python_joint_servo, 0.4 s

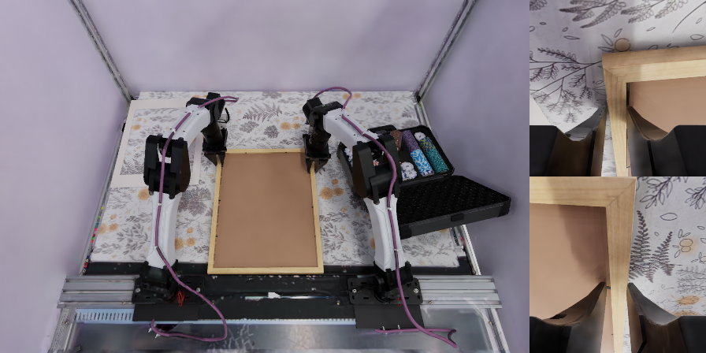R joints 20 135 111 -63 -5 20, 401 -129 24, 4 10 -99, 1 -100 -10, 22. L joints -13 138 117 -65 3 -11, 435 194 17, 6 -7 -100, -4 -100 7, 19. Camera -176 8 954, 50 2 -86, 1 -100 -2
right.servo_j([0.344, 2.350, 1.939, -1.104, -0.082, 0.344])
right.gripper.move(0.022)
left.servo_j([-0.222, 2.416, 2.040, -1.134, 0.058, -0.186])
left.gripper.move(0.019)

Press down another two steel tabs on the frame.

right.servo_j([0.272, 2.132, 1.630, -0.833, -0.253, 0.315])
right.gripper.move(0.018)
left.servo_j([-0.133, 2.210, 1.781, -0.958, 0.288, -0.151])
